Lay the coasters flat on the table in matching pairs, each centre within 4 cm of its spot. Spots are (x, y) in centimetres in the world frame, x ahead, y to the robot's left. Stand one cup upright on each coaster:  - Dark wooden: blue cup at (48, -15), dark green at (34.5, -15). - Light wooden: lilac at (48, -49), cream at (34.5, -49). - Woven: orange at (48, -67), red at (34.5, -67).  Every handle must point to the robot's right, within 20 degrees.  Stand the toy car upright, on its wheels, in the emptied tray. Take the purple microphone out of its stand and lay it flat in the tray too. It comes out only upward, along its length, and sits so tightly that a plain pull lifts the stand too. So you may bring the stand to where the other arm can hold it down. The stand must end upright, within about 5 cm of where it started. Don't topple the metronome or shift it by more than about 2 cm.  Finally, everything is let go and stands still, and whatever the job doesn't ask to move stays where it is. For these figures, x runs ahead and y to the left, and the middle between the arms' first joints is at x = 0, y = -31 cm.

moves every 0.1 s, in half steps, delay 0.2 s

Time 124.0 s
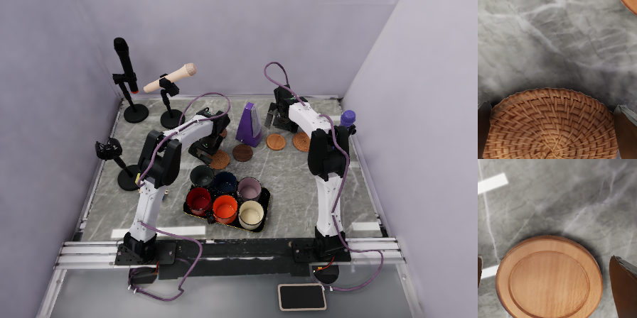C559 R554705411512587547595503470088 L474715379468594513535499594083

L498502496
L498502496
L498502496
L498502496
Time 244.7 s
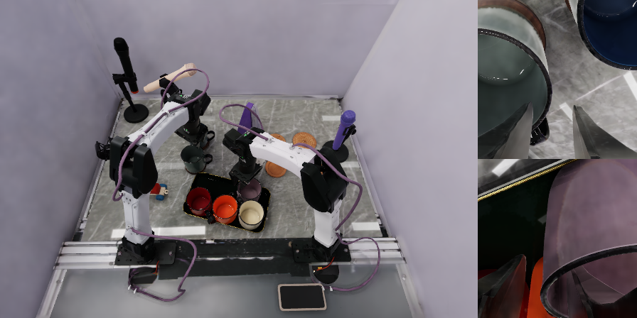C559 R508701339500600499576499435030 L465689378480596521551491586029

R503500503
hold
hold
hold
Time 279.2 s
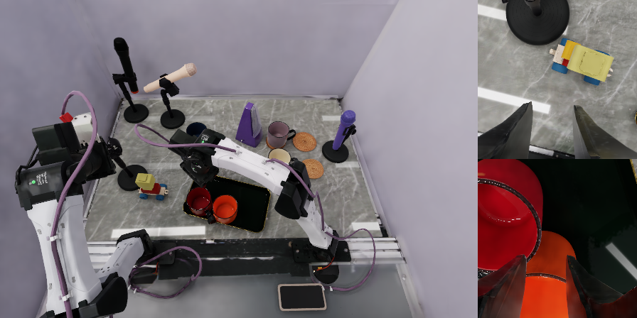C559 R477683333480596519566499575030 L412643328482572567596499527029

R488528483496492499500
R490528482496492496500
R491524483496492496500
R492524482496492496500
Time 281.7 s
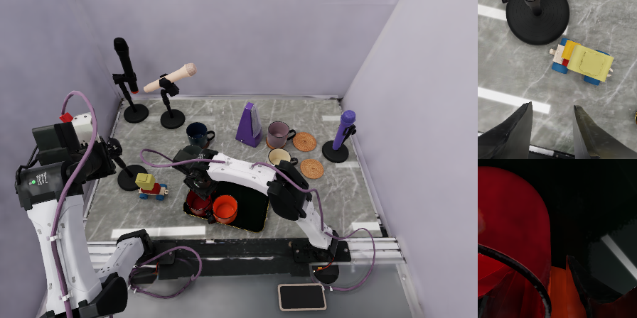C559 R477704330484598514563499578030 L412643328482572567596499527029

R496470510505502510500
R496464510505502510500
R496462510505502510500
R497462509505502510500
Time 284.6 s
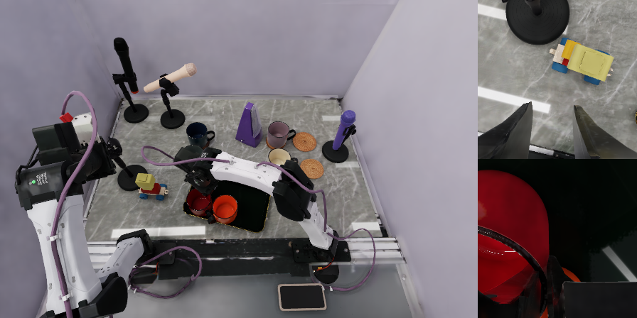C559 R476700330479596517563500578006 L412643328482572567596499527029

R501506499499500499495
R501506499
R501506499
R500504500
R500504500
R499492501
R499480501
R496448502
R497416503
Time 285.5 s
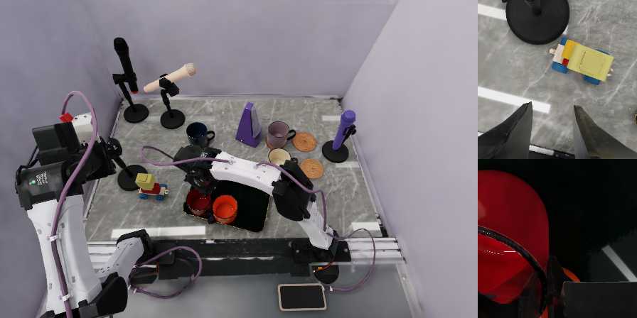C559 R476700331480597516563500578006 L412643328482572567596499527029

R497382503
R499358501504500507495
R504340498506500511495
R511334494507500512495
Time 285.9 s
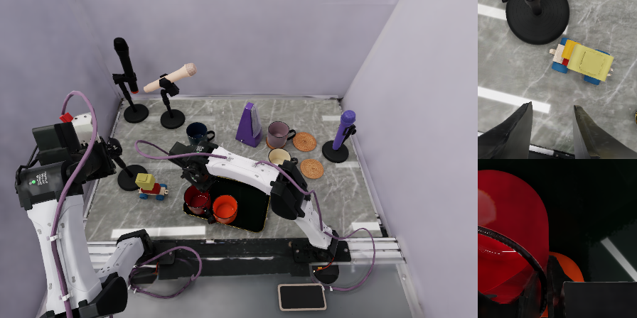C559 R474689332480597516563500578006 L412643328482572567596499527029

R520370491505500510495
R525408491504498507495
R539446490501494501495
R541456497501492501495
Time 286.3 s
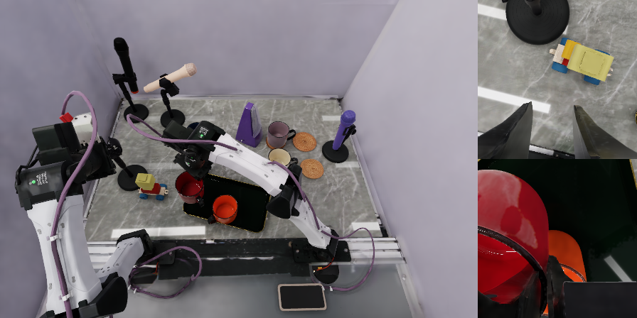C559 R473670332473594519563502578006 L412643328482572567596499527029

R556448514502484507495
R572432526503478511495
R566422523505476515495
R564416525508474521495
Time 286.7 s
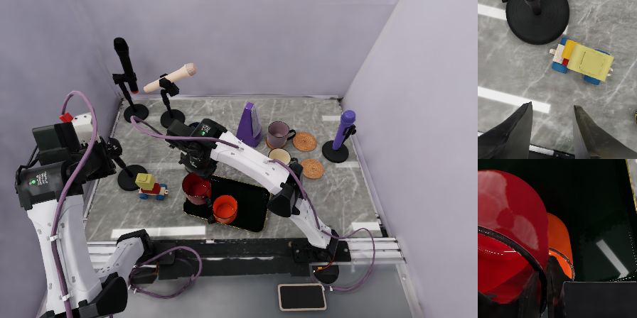C559 R481674334482597513559500581006 L412643328482572567596499527029

R566426520506470520495
R565442512503468517495
R570448519505468515495
R573454522505468515495
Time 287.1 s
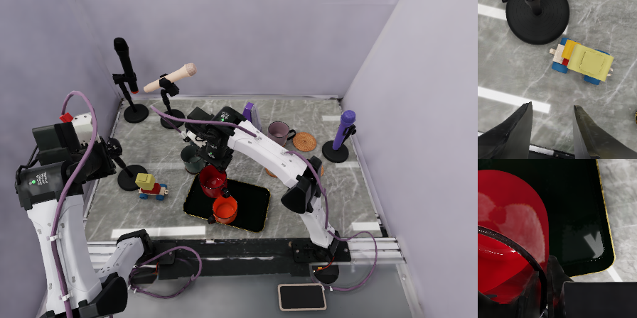C559 R493669339480598509551502586006 L412643328482572567596499527029

R567454519506470517495
R570456516508470518495
R573456516508472518495
R568458512508472518495
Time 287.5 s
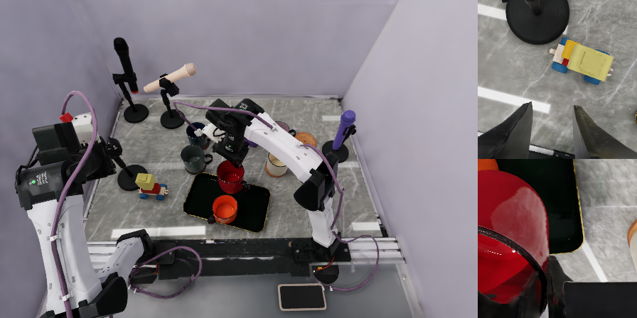C559 R506670344480598504542504591006 L412643328482572567596499527029

R570458513509474517495
R574460512509476517495
R570464508510478515495
R574462509510480515495
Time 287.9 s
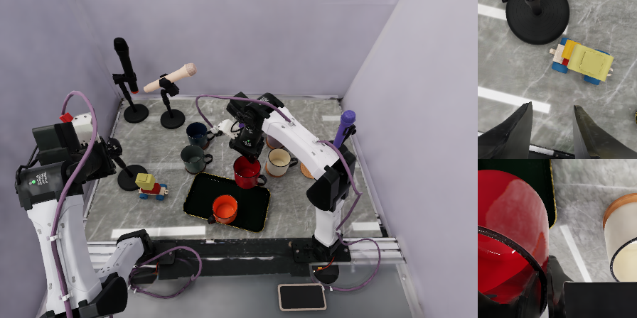C559 R519669348479598501534506594006 L412643328482572567596499527029

R575462507512480514495
R569462505512480514495
R575466505512482511495
R578466502512482508495
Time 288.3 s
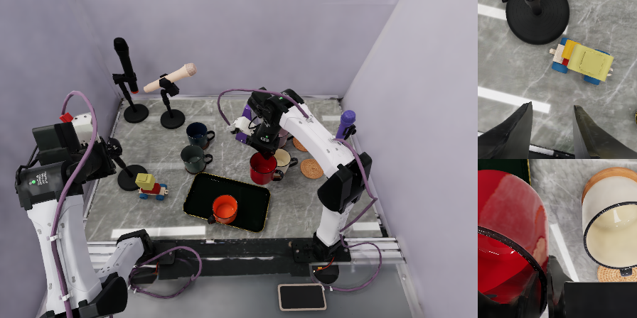C559 R532669352477597501528505596006 L412643328482572567596499527029

R575468496512482508495
R579468495510482507495
R579470495511482505495
R575470493510482504495
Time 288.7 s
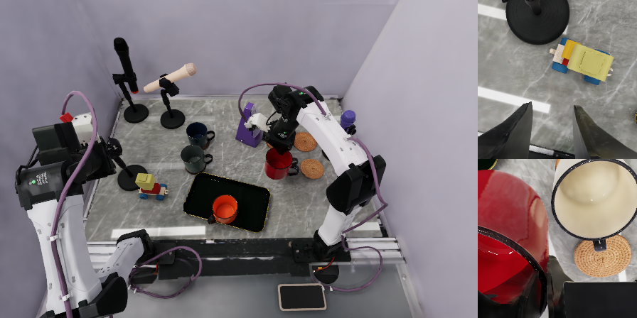C559 R544668356477597503524502597006 L412643328482572567596499527029

R578474493510480504495
R579478495509478503495
R575480493509478503495
R574486500510474501495
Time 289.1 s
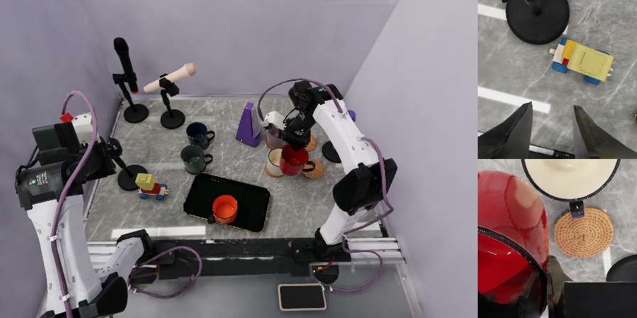C559 R557668359477597505519500598006 L412643328482572567596499527029

R570492508510468501495
R561496508510468501495
R556510519509462503495
R548526528506458503495
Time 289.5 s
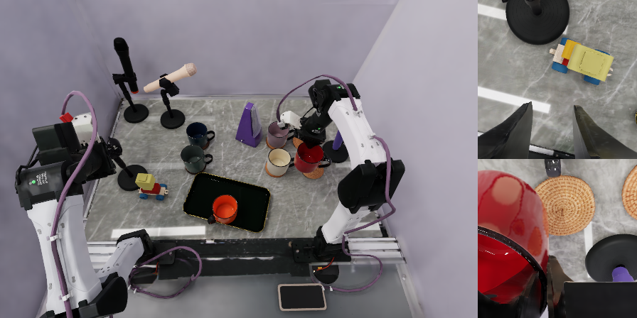C559 R571668363478597506510496599006 L412643328482572567596499527029

R539538534503458503495
R532550539502460504495
R525552543503460506495
R518546542504462507495
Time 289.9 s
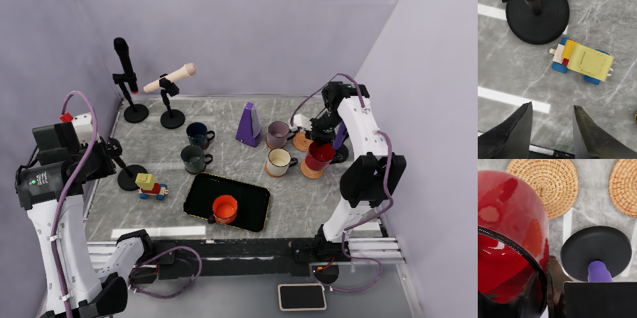C559 R580675367478598501494498600006 L412643328482572567596499527029

R511554535500468508495
R504552528497474509495
R498546523497480509495
R495522514499486507495
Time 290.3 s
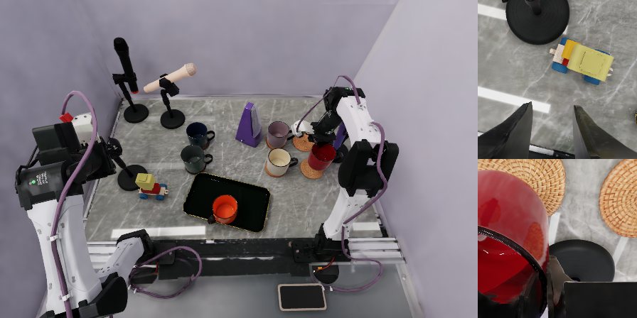C559 R583687373476597494480501598006 L412643328482572567596499527029

R493514507503492506495
R493506502506496505495
R494500500507498504495
R494508495
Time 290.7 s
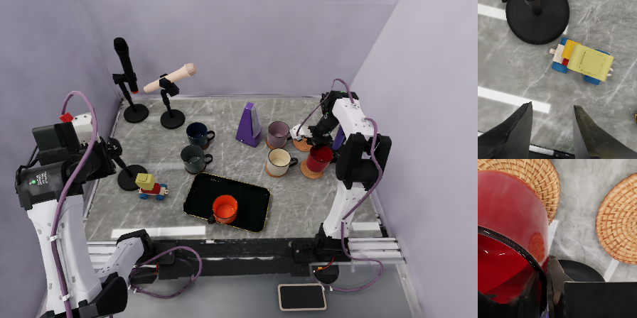C559 R584693375475596491474503597006 L412643328482572567596499527029

R493506493
R493506493
R493504493
R493504493
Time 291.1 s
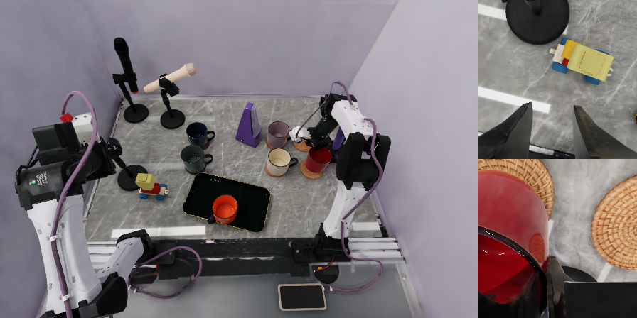C559 R584697376475596491474502596006 L412643328482572567596499527029

R493500493
R493498490
R493496490
R493496490
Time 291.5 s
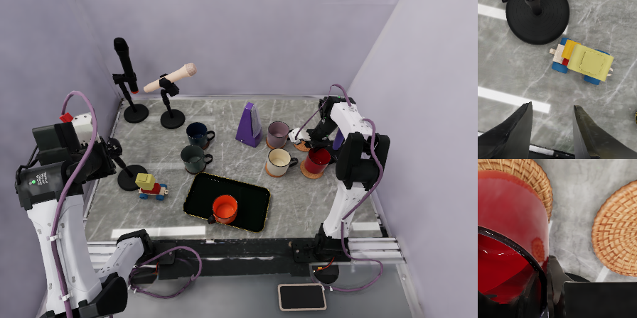C559 R584699376475596492474501597006 L412643328482572567596499527029

R493496490
R493492490
R493492490
R493490490
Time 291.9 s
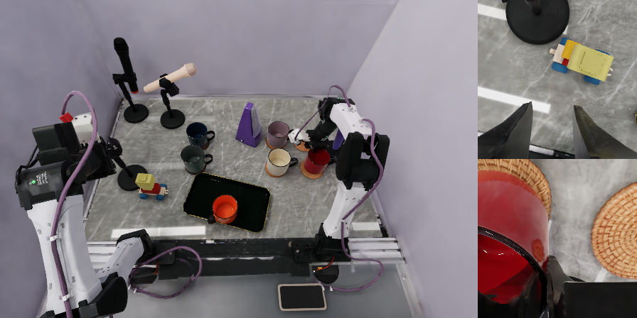C559 R584700376475596492474501597006 L412643328482572567596499527029

R494492489
R493490490
R493490490
R493492490
R493492490
R494492492
R497492494
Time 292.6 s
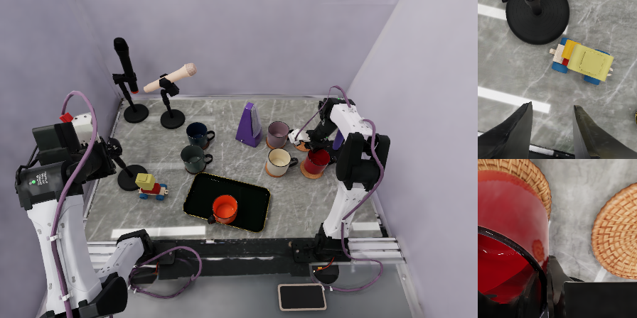C559 R583700375474596492474500597006 L412643328482572567596499527029

R498492496
R500492497
R500492497
R500492497
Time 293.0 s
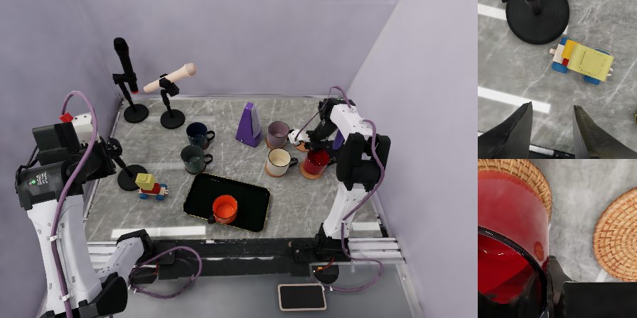C559 R583700375473596492474500597006 L412643328482572567596499527029

R501492499
R501494501
R503494503
R503496503
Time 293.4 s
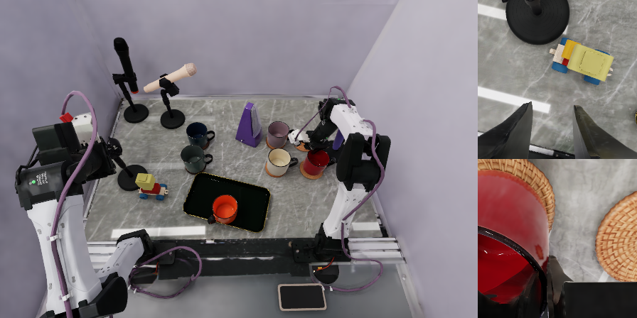C559 R583699374473596491474501597006 L412643328482572567596499527029

R503496503
R503498503
R503498503
hold
R503500503
hold
R503500503
R502500504501500499525
R502500504501500499525
R500500503501500499522
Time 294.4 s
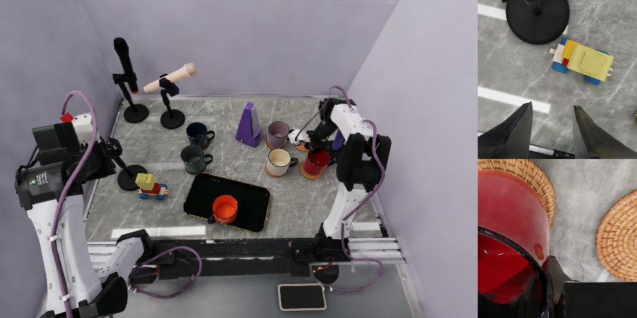C559 R583699374473596492474501597008 L412643328482572567596499527029

R500502503
R500506503
R500506503
R499506504
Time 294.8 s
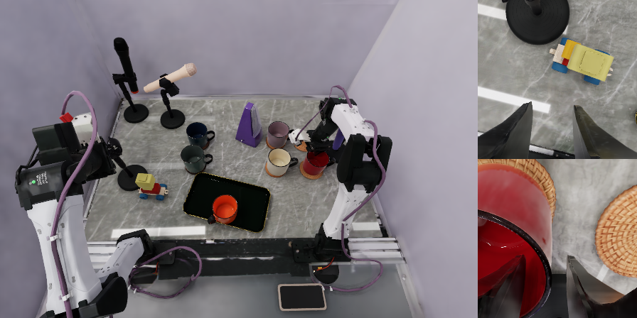C559 R583698374474596493474500597030 L412643328482572567596499527029

R499506504
R499506504
R500490503504500501500
R500472503508500500500
R499426504524500498500
R499378504538500497500
R497376503535502497500
R494400500524504498500
R484446493504508498500
R478482485490514499500
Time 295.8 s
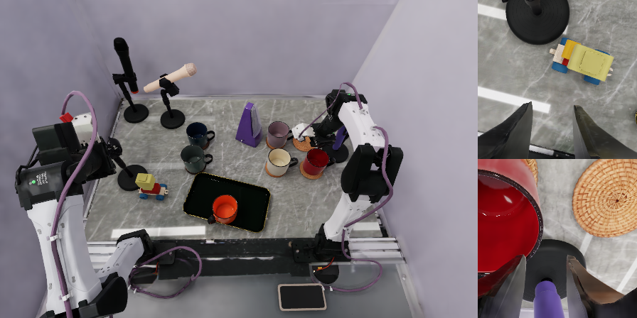C559 R583680376475596511474482595030 L412643328482572567596499527029

R455490472483526498500
R438490467479538496500
R426494459479548494500
R426498456479556494500
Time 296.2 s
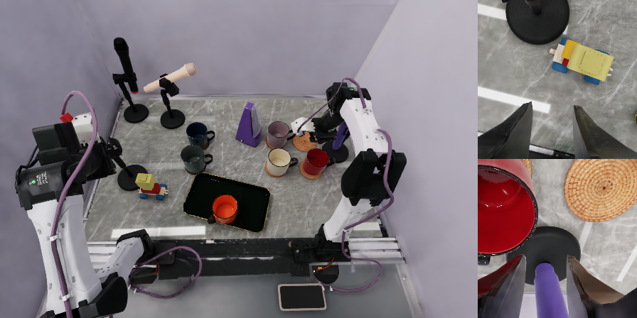C559 R578676374477597509481486597030 L412643328482572567596499527029

R429506453480562492500
R432506450483564492500
R430508449484566491500
R430510446484566491500
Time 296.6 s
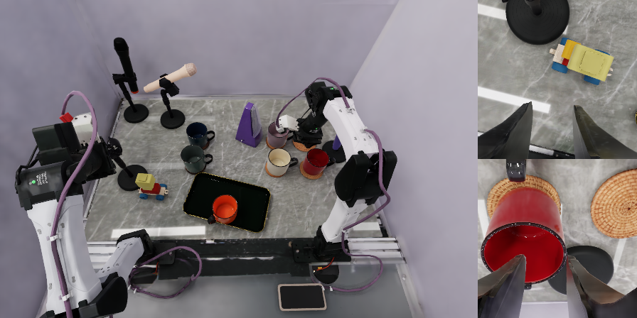C559 R566675368482598505502495600030 L412643328482572567596499527029

R432514441487566491500
R433518440487566491500
R434520438488568489500
R432518444490568490500
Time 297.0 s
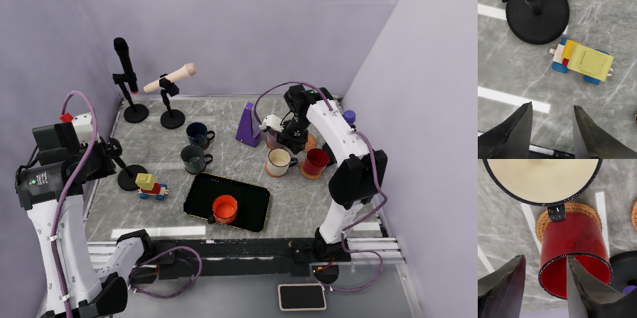C559 R554677361487599503528501596030 L412643328482572567596499527029

R433518446491568492500
R432522447491568492500
R433524448491566492500
R430526451490566490500
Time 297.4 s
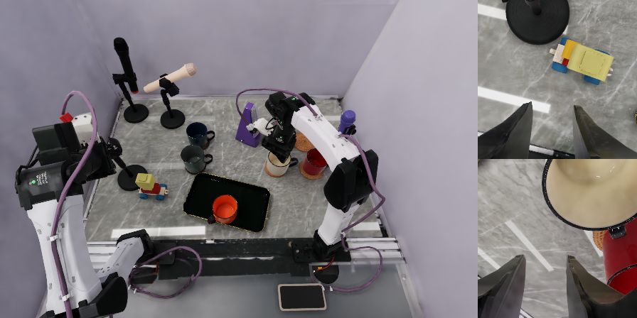C559 R543677353491600501553504585030 L412643328482572567596499527029

R431530454488566492500
R431532457488566492500
R428528463490566493500
R425522466493566493500
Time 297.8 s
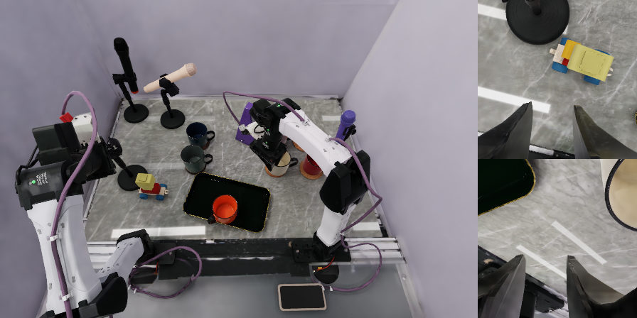C559 R532679345494600499573506568030 L412643328482572567596499527029

R423516469494566495500
R423514469496566496500
R425512468497566494500
R427510467497566494500
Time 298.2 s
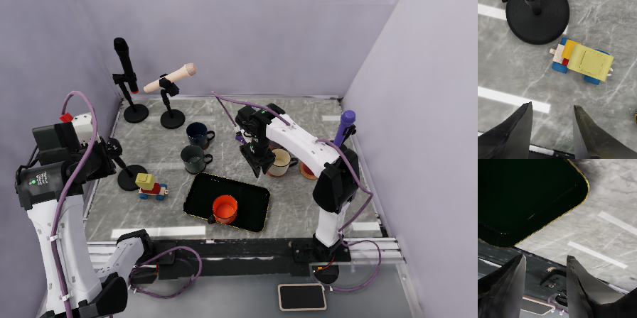C559 R522680340495600497589506545030 L412643328482572567596499527029

R424508467498566496500
R427508467498566496500
R430510467498566496500
R428510468500566497500
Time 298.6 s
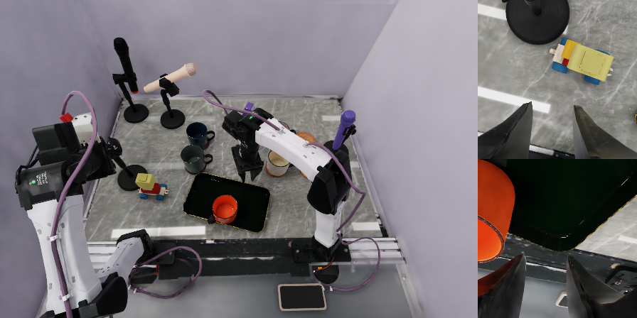C559 R511679334494600498598506519030 L412643328482572567596499527029

R430512470501566496500
R428512471501566496500
R428514471501566496500
R430516473501566496500
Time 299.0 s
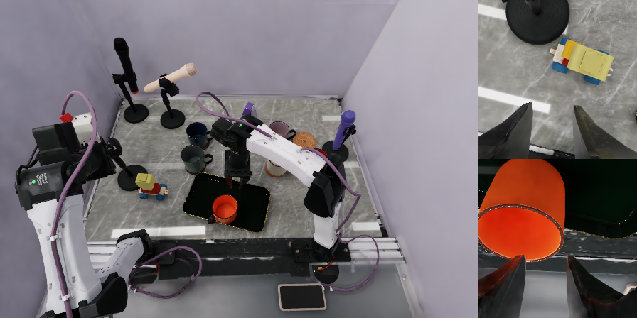C559 R501679328493600499599507492030 L412643328482572567596499527029

R435522472500564494500
R444526478500558494500
R453528483500550494500
R463532490501542493500
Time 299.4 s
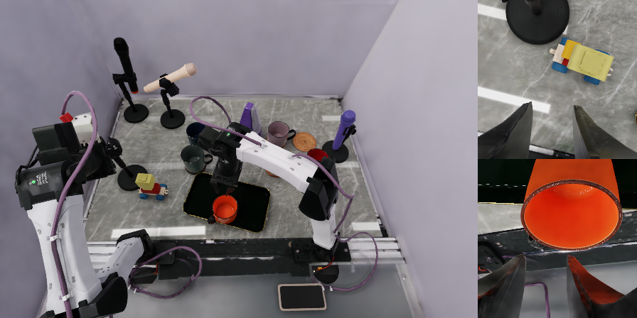C559 R491679322494600499594506466030 L412643328482572567596499527029

R469532495501532493500
R473532499501526493500
R479528502503518494500
R483528503503514494500
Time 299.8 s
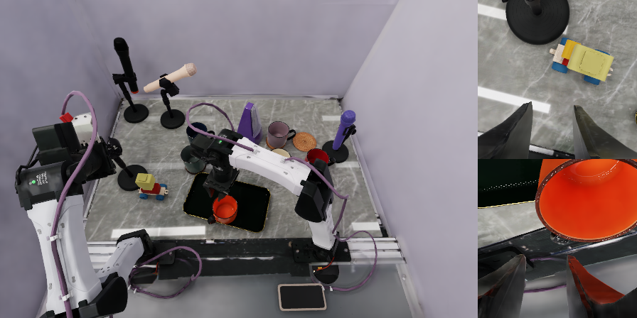C559 R488681320496600498587503451030 L412643328482572567596499527029

R486530503503510494500
R487534502501508493500
R489536503503506491500
R489532503501504493500
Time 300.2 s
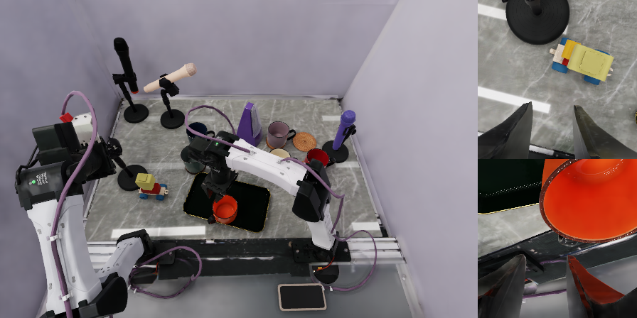C559 R487683320497600498585501447030 L412643328482572567596499527029

R490526505503504494500
R490520505
R492516503
R492516503
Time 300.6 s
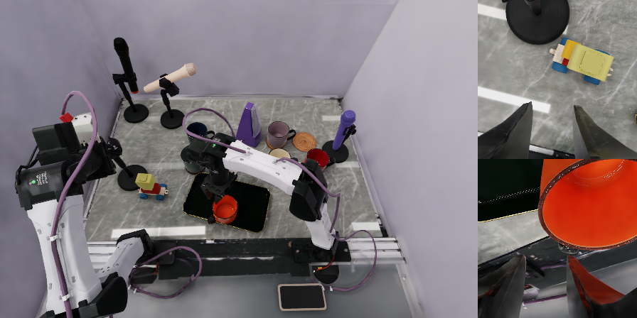C559 R486685319499600497584499446030 L412643328482572567596499527029

R492516503
R493516504
R493512504
R496504504
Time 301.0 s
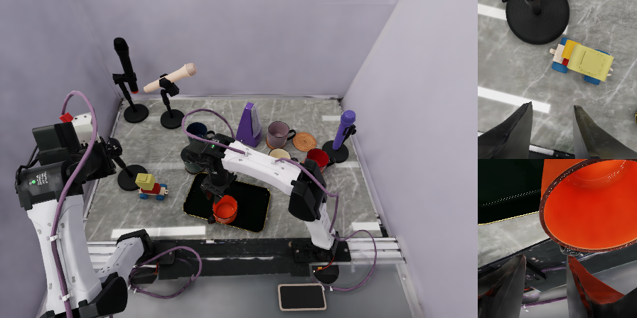C559 R486686319501600498584498445030 L412643328482572567596499527029

R497500503
hold
hold
hold
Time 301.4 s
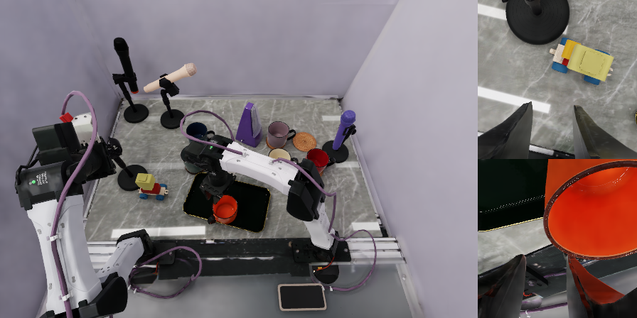C559 R485687320501600499583498445030 L412643328482572567596499527029

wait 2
R501520499
R503538500
R504552498
R506542500
R503532500
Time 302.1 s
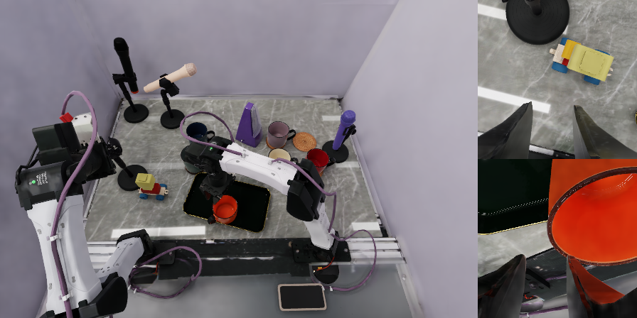C559 R485691320501600499583498445030 L412643328482572567596499527029

R501528501
R507534498
R507532498
R507528498
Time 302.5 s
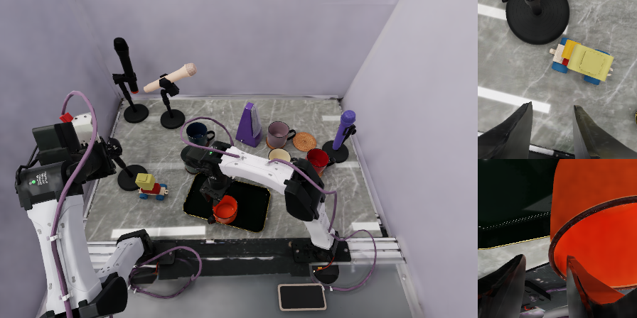C559 R485695320500600499583499445030 L412643328482572567596499527029

R507526498
R508528497
R508528497
R508524497
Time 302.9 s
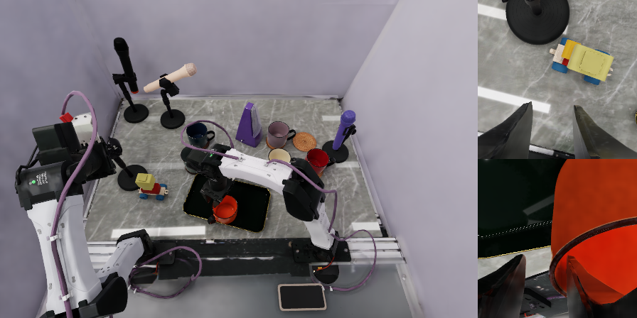C559 R484698320499600500583500445030 L412643328482572567596499527029

R510520495
R511516497
R513516495
R513514495
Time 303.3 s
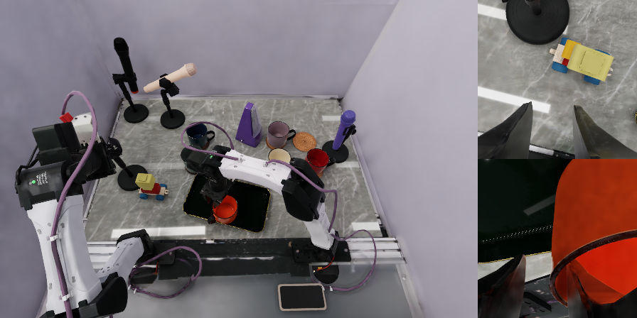C559 R484699321499600500583501445030 L412643328482572567596499527029

R513514495
R513512495
R508508497
R504506498
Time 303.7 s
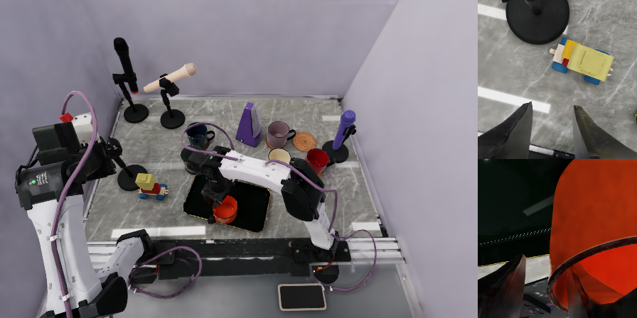C559 R485700320500600499583500445030 L412643328482572567596499527029

hold
hold
hold
R501500501500498500470
R501500501500498500470
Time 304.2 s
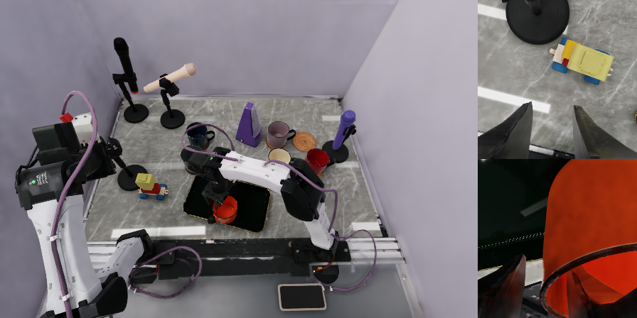C559 R485701320501600499583499445030 L412643328482572567596499527029

R500500500500498500480
R500500500500500500493
R500500500500500500493
R500500500500500500493
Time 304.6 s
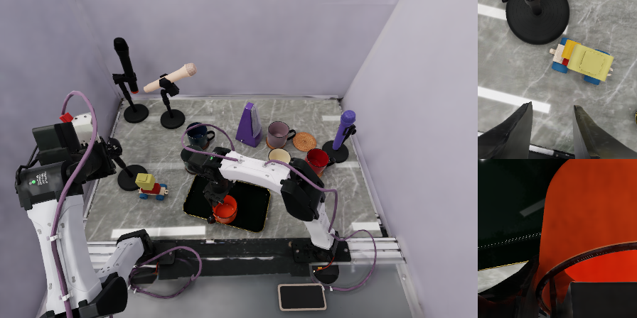C559 R486701320501600499584499445008 L412643328482572567596499527029

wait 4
R500486500
R500472500
R500440500
R499410501
R499372501503500508493
R504354498505500513493
R521348492509496520493
R531332488514492526493
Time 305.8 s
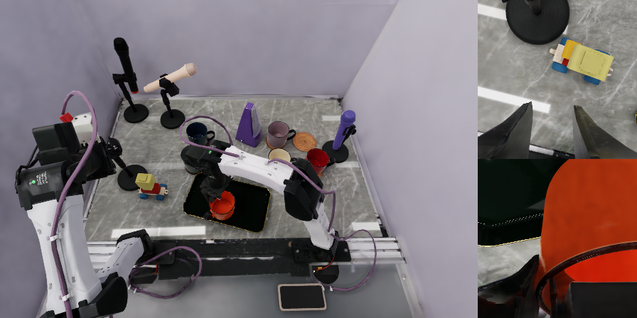C559 R483690321498600501584502445008 L412643328482572567596499527029

R531356488512492525493
R534368493515486525493
R535390500513482521493
R543418504510478515493
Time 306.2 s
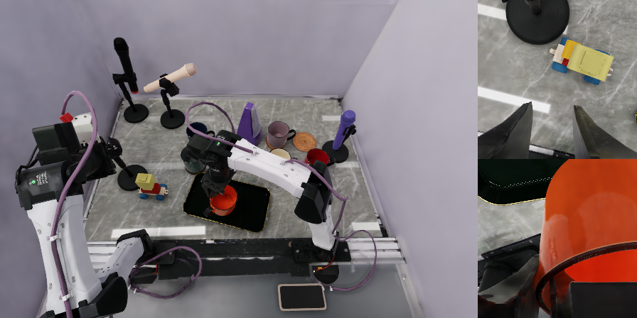C559 R485675320490599505585512449008 L412643328482572567596499527029

R547428508510474512493
R558440511510466510493
R568452509509456505493
R578470507506450500493
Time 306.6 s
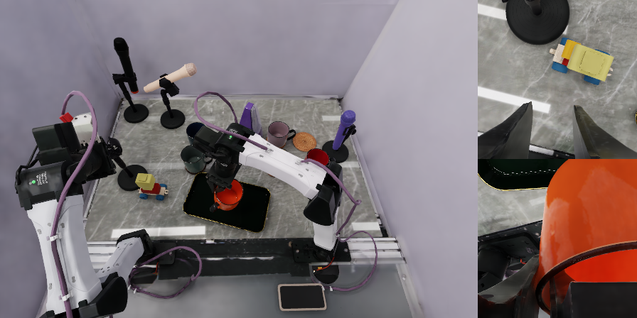C559 R490670322486599508590516459008 L412643328482572567596499527029

R581480507504446496493
R582488506503442494493
R582490503500440494493
R586490501498440496493
